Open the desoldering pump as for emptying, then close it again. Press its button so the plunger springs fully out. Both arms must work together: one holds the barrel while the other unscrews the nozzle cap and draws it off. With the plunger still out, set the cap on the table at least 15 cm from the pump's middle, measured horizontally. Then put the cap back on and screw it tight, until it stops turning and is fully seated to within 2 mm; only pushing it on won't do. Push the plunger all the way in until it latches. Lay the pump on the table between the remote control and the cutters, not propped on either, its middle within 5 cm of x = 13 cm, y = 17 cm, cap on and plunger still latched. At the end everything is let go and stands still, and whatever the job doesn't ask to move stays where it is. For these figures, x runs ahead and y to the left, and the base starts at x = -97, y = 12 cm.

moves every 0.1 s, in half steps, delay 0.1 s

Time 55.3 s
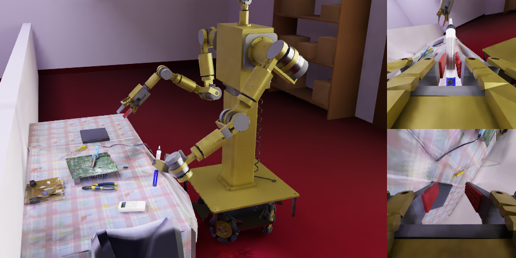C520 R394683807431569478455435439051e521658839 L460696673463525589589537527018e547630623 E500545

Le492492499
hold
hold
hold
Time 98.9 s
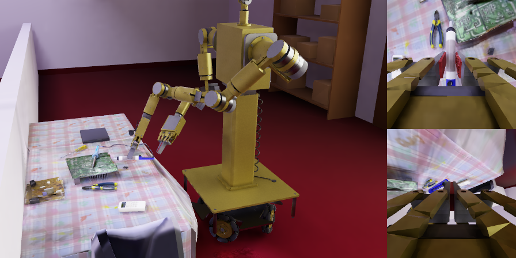C520 R459694695459559431581489443000e512657830 L425698690460590481491517598018e525620667 E500545

R502504494501496503500
R500504494500496504500
R498502493500496504500
R500504496502496505500
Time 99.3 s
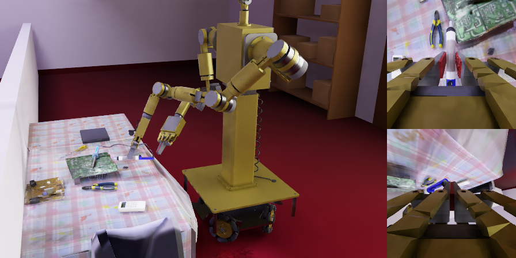C520 R459695694459558430583491445000e514657829 L425698690460590481491517598018e525620667 E500545

R500502496e517502494
R500504496501496503500e522502493
R500502496501496503500
R500502496
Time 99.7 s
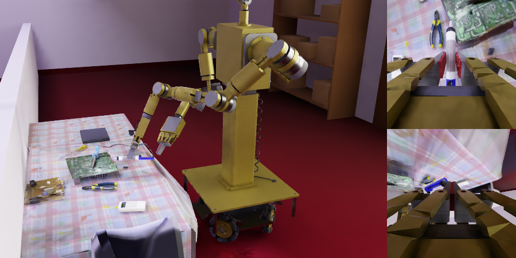C520 R459695693459558429585495447000e515657828 L425698690460590481491517598018e525620667 E500545

R500502496500498504500
R500502496500496504500
R501504496500496504500
R500504496
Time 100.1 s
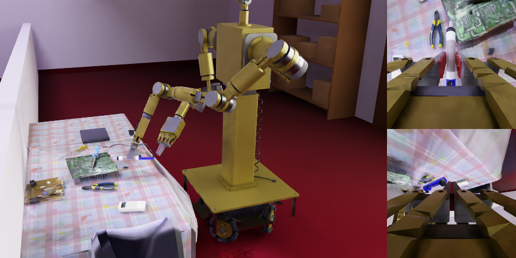C520 R459695692459557428586497449000e515657828 L425698690460590481491517598018e525620667 E500545

R500504496501498503500
hold
Re511502498
Re511502498
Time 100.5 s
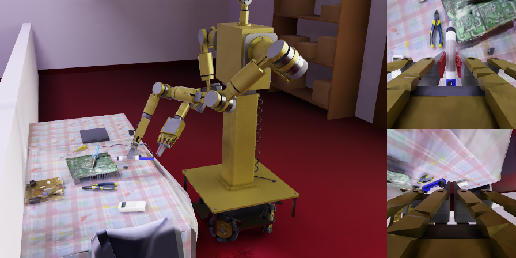C520 R459696692459557428587499450000e515657828 L425698690460590481491517598018e525620667 E500545

hold
hold
hold
R488500498501500503500
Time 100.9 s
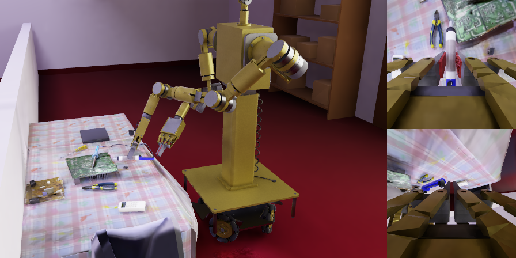C520 R459696692460557428587499450000e516657827 L425698690460590481491517598018e525620667 E500545

R476502495502500505500
R481502495
R480500497
R475500499
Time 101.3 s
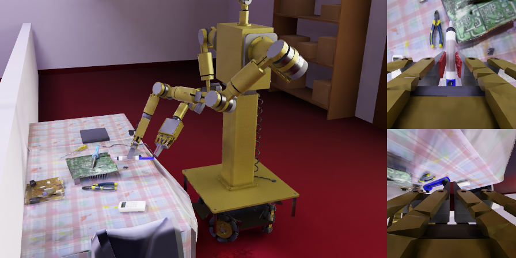C520 R456696691458557429587501450000e514656826 L425698690460590481492517598018e525620667 E500545

R471500498
R479500499
R477498498
R474500497
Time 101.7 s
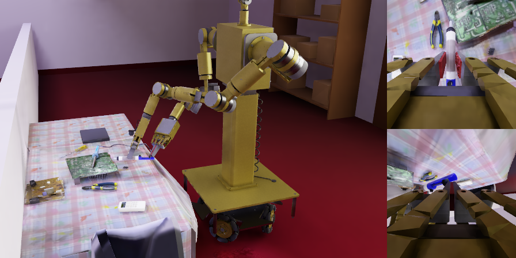C520 R451696690459557429587501450000e510655825 L425698689460590481492517598018e525620667 E500545

R471498498
R479498499
R479500499
R475500497
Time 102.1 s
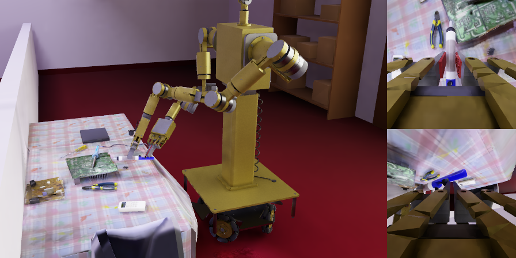C520 R446696690459557429587501450000e507654825 L425698689460590481492517598018e525620667 E500545

R477498498
R482498498
R489500500
R493500502
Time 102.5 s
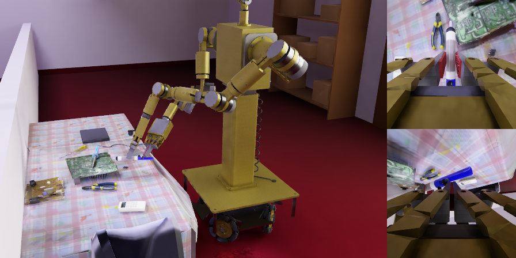C520 R444696689459556428587500451000e504653824 L424698688459589480492518598018e525620667 E500545

R504496501
R514494503
R516496504
R516496502
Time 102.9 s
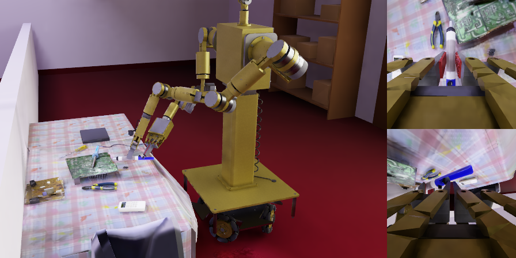C520 R444695689458556428587501450000e505653824 L424698689460589481491517598018e525620667 E500545

R517488500
R517482500
R517478500
R518478502
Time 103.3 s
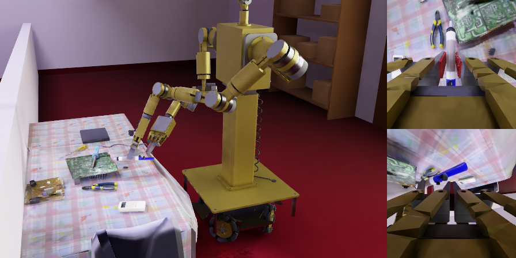C520 R447692690458556429587501450000e507654825 L425698689460589481491517598018e525620667 E500545

R516478502
R511486500
R504496500
hold
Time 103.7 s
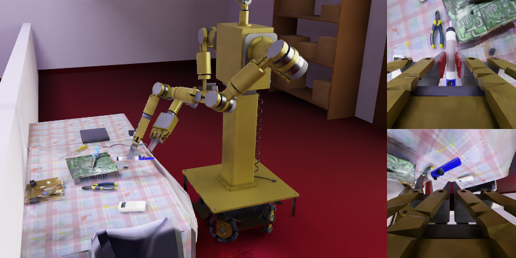C520 R450689690458556429587501450000e508654825 L425698689460590481491517598018e525620667 E500545

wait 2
L494512483e500502489
L477540436501502498490e497496473
L463568375e491488454
L459578327e490482441
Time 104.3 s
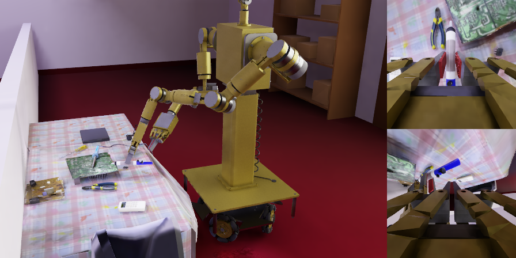C520 R450689690458556429587501450000e508654825 L421705681460590482493516598018e524619664 E500545

L466570309e489476443
L478548328499496502490e490476452
L491524386e495486466
L498508452e498494487
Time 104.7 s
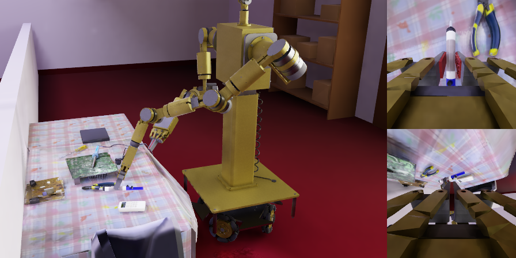C520 R450689690458556429587501450000e508654825 L415718646460590481492517598018e523615653 E500545

L498502493
hold
hold
hold
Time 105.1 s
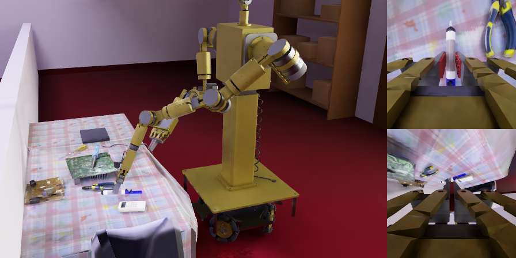C520 R450689690458556429587501450000e508654825 L415718642460590481491517598018e522614652 E500545

L500506500
L500510500
L500510500
L500510500
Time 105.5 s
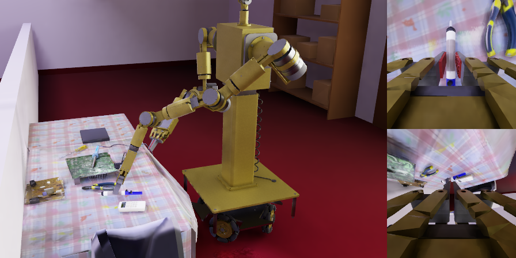C520 R450689690458556429587501450000e508654825 L415720642460590481491517598018e522613653 E500545

L500510500
L500508500
L500506500
L500506500
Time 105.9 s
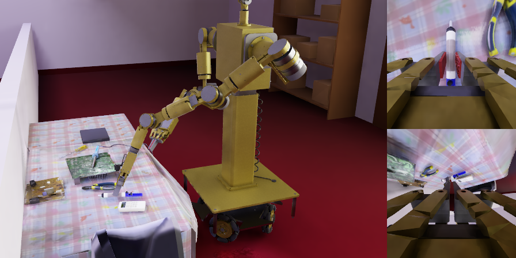C520 R450689690458556429587501450000e508654825 L415722642460590481491517598018e520611656 E500545

L500504500
L497504501
L497504501
L500506500
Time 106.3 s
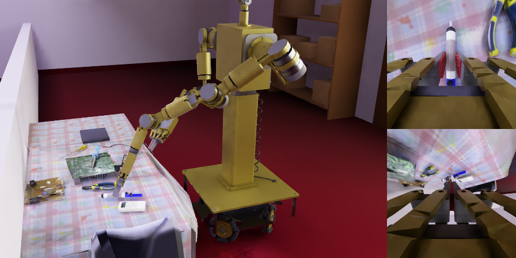C520 R450689690458556429587501450000e508655825 L415722642460590481491517598018e520610657 E500545

L500506500
L500506500e497496503
L500504500
L499504497
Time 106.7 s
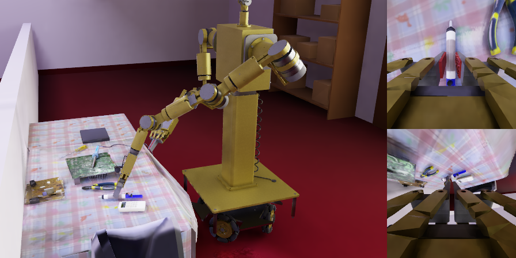C520 R450689690458556429587501450000e508655825 L415723642460590481492517598018e519610658 E500545

L500506500
L500506500
L498506499
L499506497
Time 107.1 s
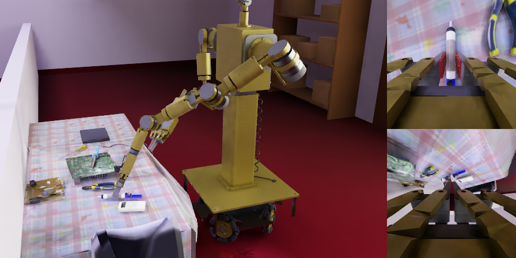C520 R450689690458556429587501450000e508656824 L415723643459589481492517598018e519610658 E500545

L500506500
L500504500501498498521
L498504499501498498521
L498504499501498498519
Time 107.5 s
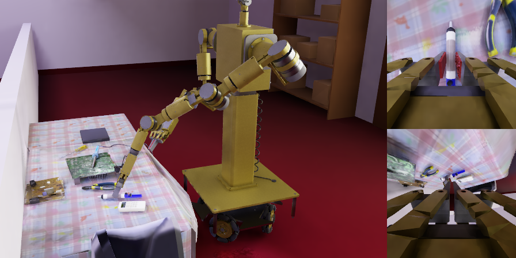C520 R450689690458556429587501450000e508656824 L414724643459589482492517598025e519610658 E500545

L499502497499500497506
hold
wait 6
L506490502500500500500
L509480505
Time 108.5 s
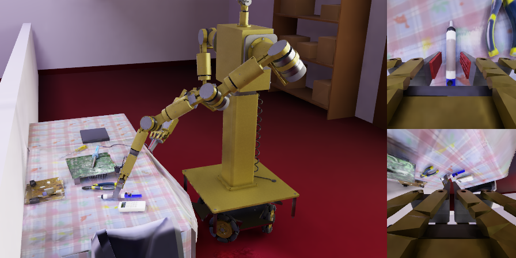C520 R450689690458556429587501450000e508655825 L415724643459589482491516598036e520611657 E500545

L511472506e540552427
Re496508500 L512472507e549580414
R501510498 L516476497e540562438
R500508500 L512476502
